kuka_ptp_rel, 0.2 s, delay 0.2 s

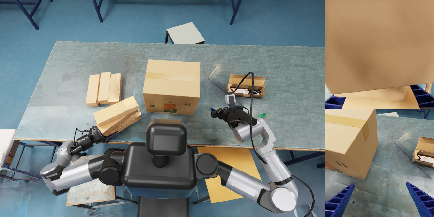R joints 75 -79 -107 -139 -112 49 -74, 338 -323 263, 77 20 -61, 25 -97 -1, 103. L joints 36 76 -2 -94 6 -65 46, 271 325 53, 61 -79 -8, -79 -61 0, 74. Camera -138 -25 1143, 46 3 -89, 4 -100 -1

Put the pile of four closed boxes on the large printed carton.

L: PTP_REL {A1 0.15, A2 -0.03, A3 0.05, A4 -0.06, A5 -0.02, A6 0.00, A7 0.02}
L: GRIP(33.2)
